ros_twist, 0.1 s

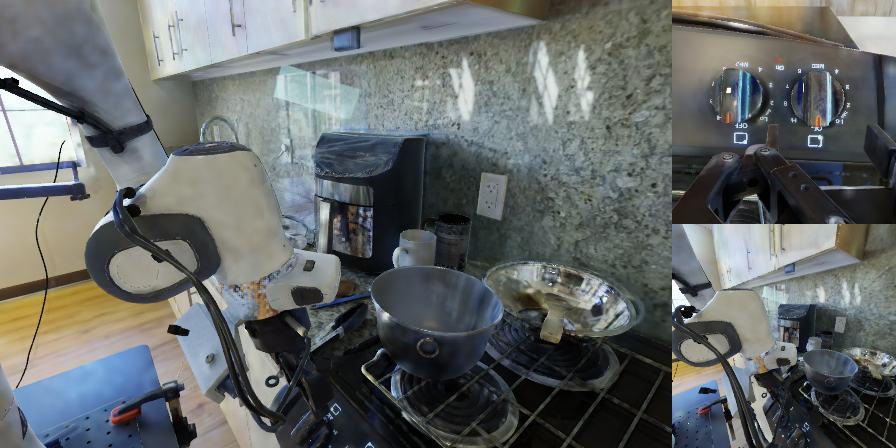R 345 -128 68, 22 -8 -97, 3 100 -7, 64. Camera 169 -435 443, 56 75 -34, 80 -60 -1

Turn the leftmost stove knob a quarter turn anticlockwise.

twist: {linear: {x: -0.007, y: 0.005, z: -0.078}, angular: {x: -0.02, y: -0.12, z: 0.02}}
gripper: {position: 0.044}
